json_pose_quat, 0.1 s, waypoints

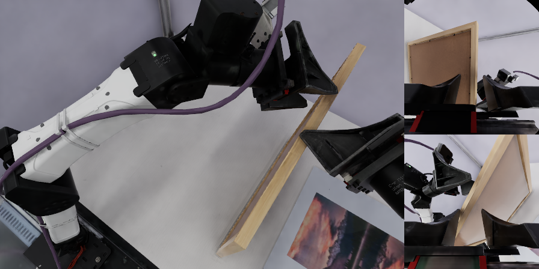R 379 -57 405, 53 81 -24, 44 -51 -74, 58. L 448 -12 410, 68 -67 -30, 0 -41 91, 63. Camera 137 -6 756, 37 26 -89, 57 -82 0
{"right": {"position": [0.379, -0.057, 0.405], "rotation": [0.494, -0.786, -0.050, -0.368], "gripper": 0.058}, "left": {"position": [0.448, -0.012, 0.410], "rotation": [0.504, 0.783, 0.200, 0.307], "gripper": 0.063}}

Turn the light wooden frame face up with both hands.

{"right": {"position": [0.381, -0.041, 0.428], "rotation": [0.498, -0.762, -0.056, -0.410]}, "left": {"position": [0.447, -0.010, 0.409], "rotation": [0.500, 0.784, 0.200, 0.308], "gripper": 0.064}}
